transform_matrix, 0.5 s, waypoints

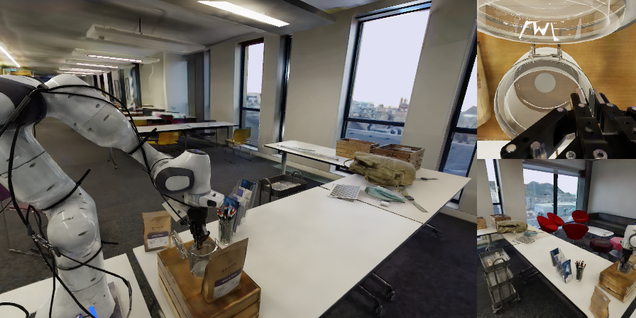R 337 -86 207, 0 0 -100, 1 100 0, 11. Camera 14 -739 717, 58 77 -26, 80 -59 3
matrix: -1.000 0.015 -0.002 0.337 0.015 1.000 0.000 -0.086 0.002 0.000 -1.000 0.207; gripper: 0.011

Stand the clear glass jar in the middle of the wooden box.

matrix: -1.000 0.023 -0.002 0.337 0.023 1.000 -0.001 -0.086 0.002 -0.001 -1.000 0.209; gripper: 0.051
